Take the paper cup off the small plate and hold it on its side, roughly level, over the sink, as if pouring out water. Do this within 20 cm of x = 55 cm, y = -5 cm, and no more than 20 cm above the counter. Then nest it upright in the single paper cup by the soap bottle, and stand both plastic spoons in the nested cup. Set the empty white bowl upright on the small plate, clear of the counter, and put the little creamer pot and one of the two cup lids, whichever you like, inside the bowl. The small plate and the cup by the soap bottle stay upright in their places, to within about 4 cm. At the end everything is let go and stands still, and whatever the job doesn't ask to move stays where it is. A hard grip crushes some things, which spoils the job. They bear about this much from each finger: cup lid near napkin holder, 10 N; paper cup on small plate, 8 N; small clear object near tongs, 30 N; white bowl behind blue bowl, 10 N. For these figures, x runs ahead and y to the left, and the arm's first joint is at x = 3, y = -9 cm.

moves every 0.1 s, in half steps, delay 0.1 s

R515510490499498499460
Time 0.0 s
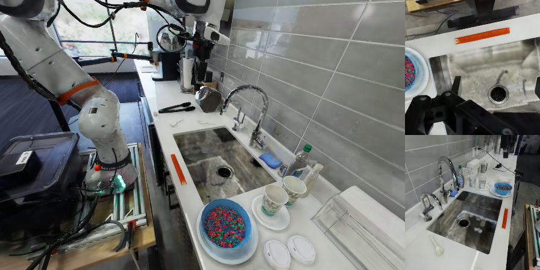C535 R495559412484598487481510598088e396494375

R533522479500498497460
R553536465498496496460
R568546452497496497460
R577550446497494497460
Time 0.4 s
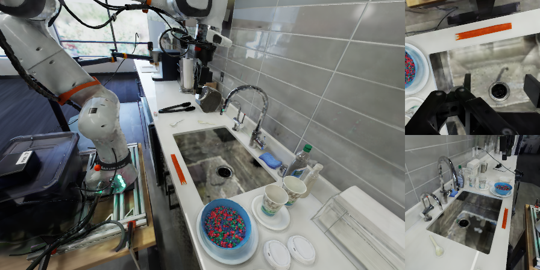C535 R499562411486598488481510598062e398493375

R578550445497494497469
R579550446496492496478
R578548447496492496488
R577546449496492496500
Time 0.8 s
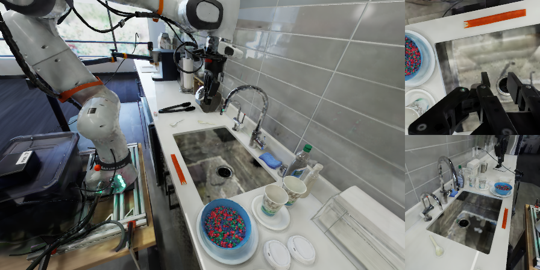C535 R510570404488598487480511597027e404492377

R575546447496492496500
R577546446496492496500
R579546446496492496500
R579546446496492496500
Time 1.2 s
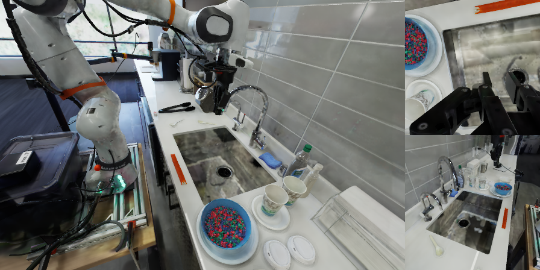C535 R520577397491599486478512597025e411491378

R581544447496492496500
R584542447496492496500
R585540449496492496500
R587540447496492496500
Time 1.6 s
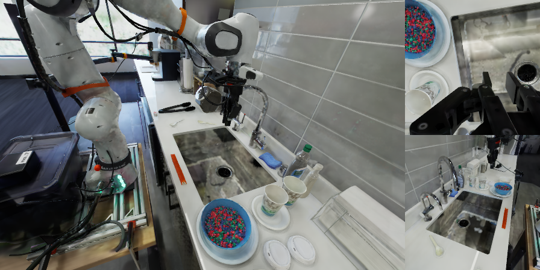C535 R530585390494599485476513596025e419491380

R588540446496492496500
R588540446496492496500
R588540446496492496500
R589542447494492497500
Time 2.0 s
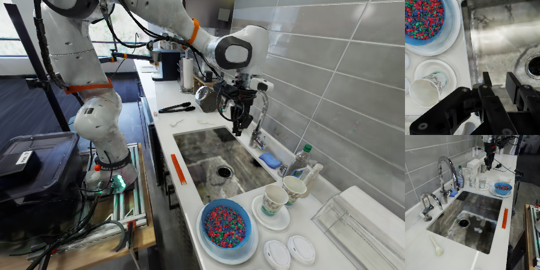C535 R540592384497599484474514595025e428492381

R589542447494492497500
R591542446494492497500
R591542446496492496500
R592542444496492496500
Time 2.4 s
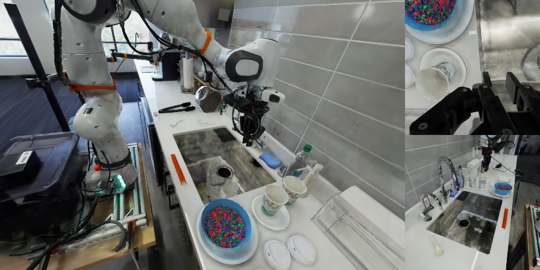C535 R552600376500599483472516595025e439494382

R589544444496492496500
R588546446496492496500
R588548449496492496500
R567534462497494497500
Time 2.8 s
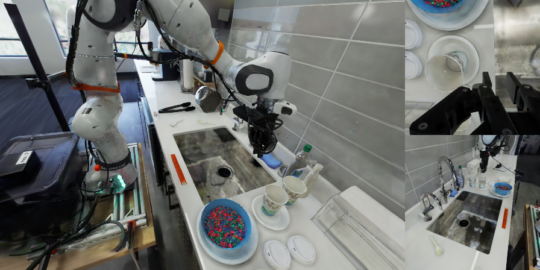C535 R562606370503598482470518594025e448497382

R562534468497494497500
R556530470497494497500
R552528472497494497500
R542520476
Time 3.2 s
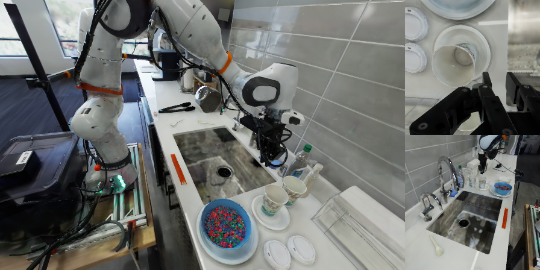C535 R569612366505598481469519593025e455501382

R538520478
R535518481
R532516481
R531514482500496497500
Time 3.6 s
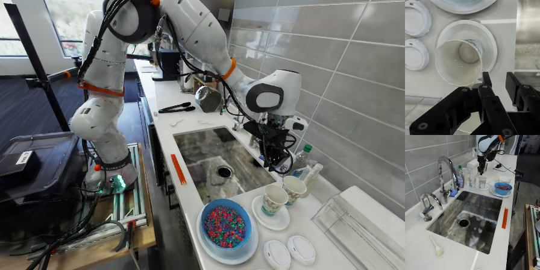C535 R572616363505598480468520592025e459503382

R529514484
R525512485
R525512485
R524510487
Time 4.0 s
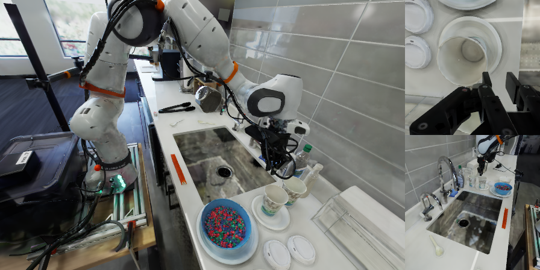C535 R574618362506598480467521592025e462505382

R522506488
R520502491
R517498494
R515496495
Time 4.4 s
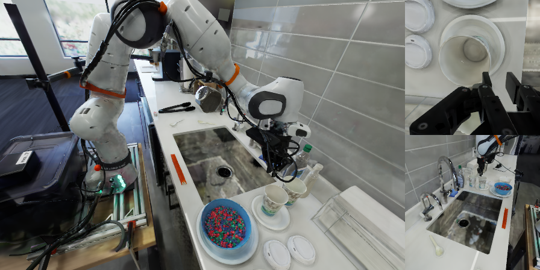C535 R575620361506598480467521592025e463506382

R514496497
R511498497
R508500497
R504502498
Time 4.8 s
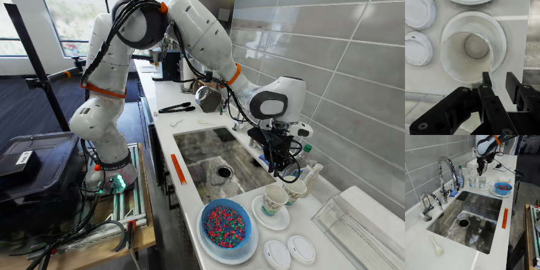C535 R577619360507598480467521592025e464506382

hold
hold
hold
R496498502
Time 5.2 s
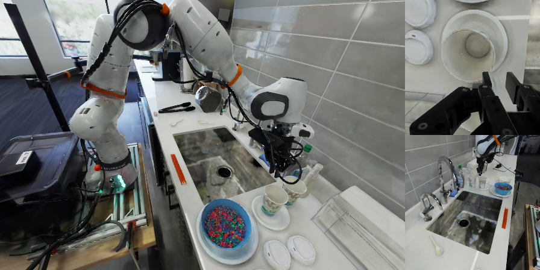C535 R577620360507598480466521592025e464507382

R496498502
R496498502
R496498502
R496498502
R496498502
R496498502
R496498502
R496498502
R497498500
R497498500
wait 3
R496518496
R493538490
R491558486
R494572483
R501574482
R505560486
